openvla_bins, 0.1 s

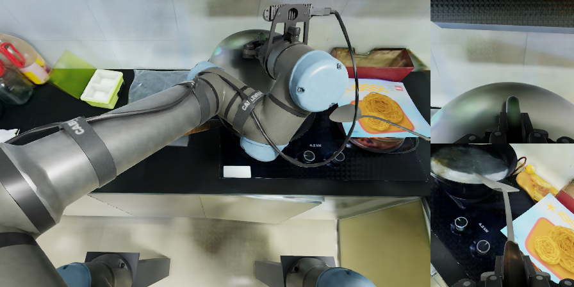R 537 10 518, -35 -26 90, 70 -71 7, 22. L 124 -256 557, -6 -58 81, 100 -6 3, 17. Camera 727, 0 -45 -90

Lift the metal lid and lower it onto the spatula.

121 123 135 129 125 122 0 128 128 128 128 128 128 0
